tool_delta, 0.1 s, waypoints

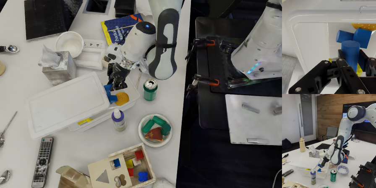R -133 801 445, -45 88 -17, 48 7 -88, 28. Camera 894, 0 89 45, 100 0 0

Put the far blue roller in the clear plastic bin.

R498500522500500502473
